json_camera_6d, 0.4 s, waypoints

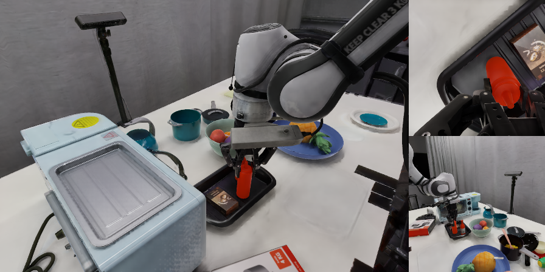R 105 94 619, 1 84 54, -100 4 -5, 33. Camera 498, -1 -84 -54
{"arm": {"position": [0.105, 0.094, 0.619], "rotation": [0.066, 0.538, -0.841, -0.998, 0.040, -0.053], "gripper": 0.033}}

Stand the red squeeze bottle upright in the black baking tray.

{"arm": {"position": [0.105, 0.094, 0.617], "rotation": [0.060, 0.536, -0.842, -0.998, 0.045, -0.042], "gripper": 0.000}}
